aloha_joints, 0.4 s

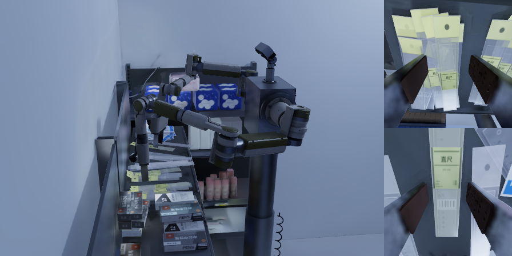R joints 6 83 -75 -91 -92 -87, 545 -103 26, 10 -4 -99, -42 -91 0, 48. L joints -9 62 -65 -97 99 -41, 608 341 68, -3 0 -100, 5 -100 0, 54. Camera 566 1774 793, -10 -93 -34, -99 11 0
[-0.163, 1.088, -1.127, -1.688, 1.726, -0.712, 0.64, 0.098, 1.445, -1.308, -1.589, -1.609, -1.523, 0.57]

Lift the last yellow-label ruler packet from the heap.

[-0.157, 1.084, -1.134, -1.687, 1.722, -0.711, 0.64, 0.088, 1.446, -1.307, -1.597, -1.604, -1.522, 0.56]
